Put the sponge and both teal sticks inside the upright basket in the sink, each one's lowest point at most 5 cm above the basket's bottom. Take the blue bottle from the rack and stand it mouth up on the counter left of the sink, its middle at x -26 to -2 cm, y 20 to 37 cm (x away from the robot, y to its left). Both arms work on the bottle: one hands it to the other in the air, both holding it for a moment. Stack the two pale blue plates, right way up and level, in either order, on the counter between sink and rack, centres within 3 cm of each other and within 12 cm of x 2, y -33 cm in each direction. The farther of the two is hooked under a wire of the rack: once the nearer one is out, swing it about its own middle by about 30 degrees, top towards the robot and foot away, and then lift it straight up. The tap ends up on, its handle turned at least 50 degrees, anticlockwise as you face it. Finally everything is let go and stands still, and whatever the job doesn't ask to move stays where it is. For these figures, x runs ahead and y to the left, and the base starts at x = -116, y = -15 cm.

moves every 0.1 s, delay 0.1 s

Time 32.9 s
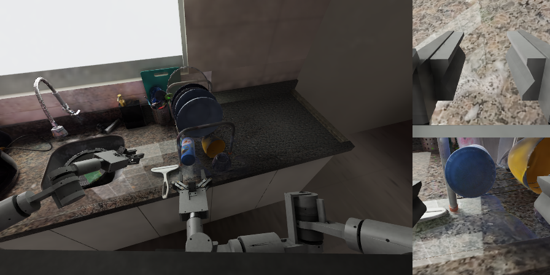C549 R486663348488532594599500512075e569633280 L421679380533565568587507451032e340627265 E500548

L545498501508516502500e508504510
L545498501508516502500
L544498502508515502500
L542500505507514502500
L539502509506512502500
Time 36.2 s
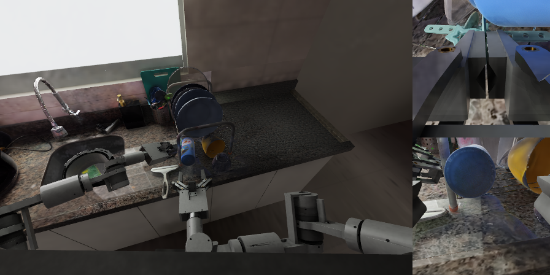C549 R486663348488532594599500512075e569633280 L466687397556554563562523425001e360630289 E500548

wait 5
L494497499
L487494498
L478490496
L472487495
L470488495
L472490494
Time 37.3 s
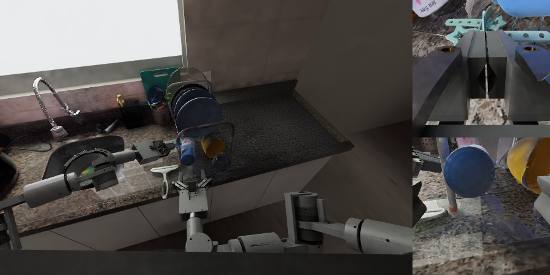C549 R486663348488532594599500512075e569633280 L456682395556554563562523425001e352627288 E500548

L483495496
L495500498
hold
hold
hold
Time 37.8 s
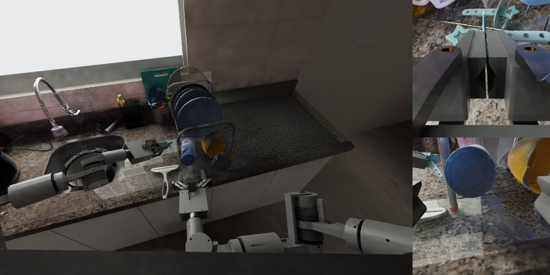C549 R486663348488532594599500512075e569633280 L450680394556554563562523425001e343623286 E500548

hold
L481499495497499501500
L462497491494497501500
L448499490493495502500
L445500488493495503500
L444503490493495503500
L444506492493495502500
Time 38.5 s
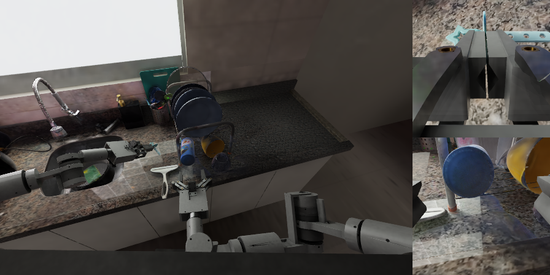C549 R486663348488532594599500512075e569633280 L429679389550562560567517427001e330613284 E500548

L443509494493495501500
L443510495494495501500
L443510496494494502500e477471493
L444510495493494502500
L445510495493495501500
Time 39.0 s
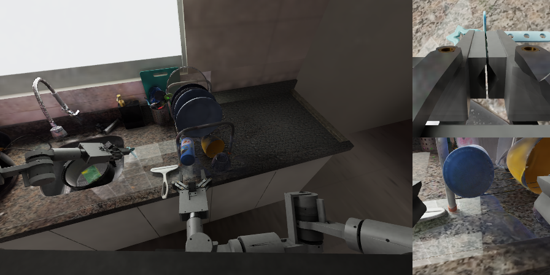C549 R486663348488532594599500512075e569633280 L399683386543571556573510433001e315596281 E500548

L444510496494495501500
L443509496494495502500
L445509496494495502500
L445509496494495501500
L445508497494494501500
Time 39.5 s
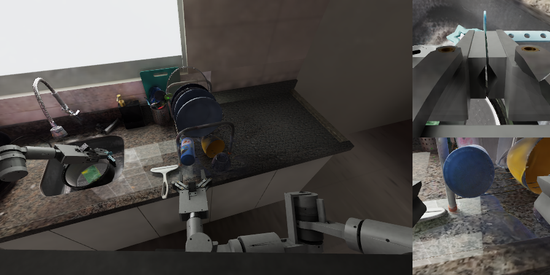C549 R486663348488532594599500512075e569633280 L367690382535579550579503439001e308574286 E500548

L445512501494494502500
L456516503496495503500
L469507508497497501500
L479518506496499500500e518491537
L475532506496501502500e522508537
